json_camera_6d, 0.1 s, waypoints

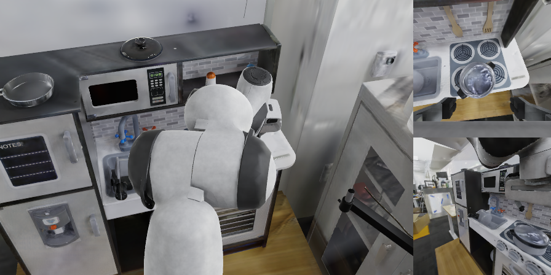R 108 -6 1195, -4 50 87, 99 -7 9, 77. Camera 991, 2 -72 -69
{"arm": {"position": [0.108, -0.006, 1.195], "rotation": [-0.109, -0.863, 0.492, 0.993, -0.073, 0.091], "gripper": 0.077}}

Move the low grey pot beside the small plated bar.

{"arm": {"position": [0.139, 0.002, 1.244], "rotation": [-0.128, -0.892, 0.433, 0.990, -0.085, 0.117], "gripper": 0.078}}
